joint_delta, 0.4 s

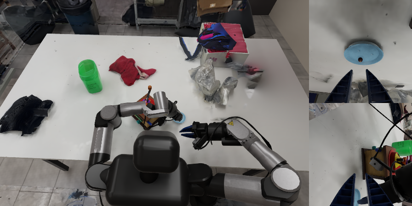R joints -66 -126 66 -131 12 -46 -66, 271 -167 157, 17 79 -59, 46 46 76, 18. L joints -100 28 -69 -82 -98 -63 61, 431 -160 67, 28 -43 -86, 78 62 -6, 24. Camera -130 -32 1051, 55 3 -83, 5 -100 0

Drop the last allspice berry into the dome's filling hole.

R500500500500500500500499 L497485498527504502545501
